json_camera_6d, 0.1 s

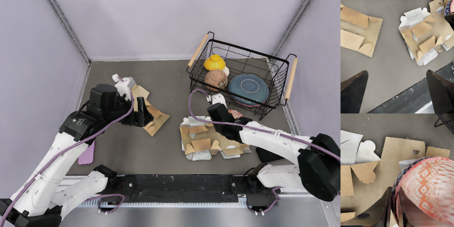R 236 41 853, 10 -26 96, 94 -30 -18, 10. L -108 7 683, 54 -22 81, 84 11 -53, 86. Camera 850, -4 -48 -87
{"right": {"position": [0.236, 0.041, 0.853], "rotation": [-0.330, -0.919, -0.215, 0.939, -0.296, -0.176], "gripper": 0.010}, "left": {"position": [-0.108, 0.007, 0.683], "rotation": [-0.029, -0.970, -0.240, 0.840, 0.107, -0.531], "gripper": 0.086}}

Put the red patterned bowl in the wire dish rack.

{"right": {"position": [0.236, 0.041, 0.853], "rotation": [-0.330, -0.919, -0.215, 0.939, -0.296, -0.176], "gripper": 0.000}, "left": {"position": [-0.108, 0.007, 0.683], "rotation": [-0.029, -0.970, -0.241, 0.840, 0.107, -0.532], "gripper": 0.082}}
